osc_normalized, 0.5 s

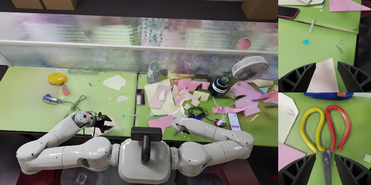R 283 -276 36, 22 -25 -94, -74 -67 0, 34. L 270 239 80, 22 -62 -75, -95 -31 -2, 49. Camera -131 25 1212, 51 2 -86, 5 -100 1

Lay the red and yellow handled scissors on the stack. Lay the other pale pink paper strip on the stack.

[0.000, 0.000, 0.000, 0.000, 0.000, 0.000, 0.20, -0.084, 0.108, -0.123, -0.009, 0.002, -0.038, -0.10]
